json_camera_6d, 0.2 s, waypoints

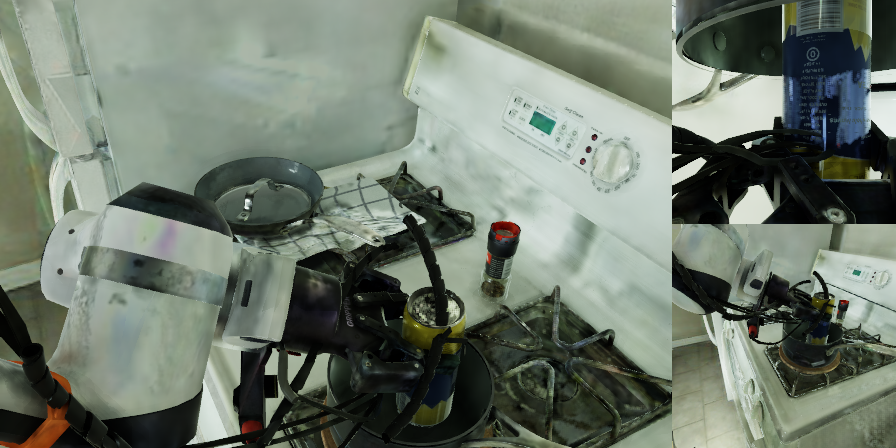R 99 110 569, 93 25 28, -8 -60 80, 57. Camera 594, 0 -81 -58
{"arm": {"position": [0.099, 0.110, 0.569], "rotation": [-0.363, 0.764, 0.534, -0.081, -0.597, 0.798], "gripper": 0.057}}

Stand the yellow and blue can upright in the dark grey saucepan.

{"arm": {"position": [0.085, 0.122, 0.581], "rotation": [-0.367, 0.777, 0.512, -0.108, -0.582, 0.806], "gripper": 0.017}}
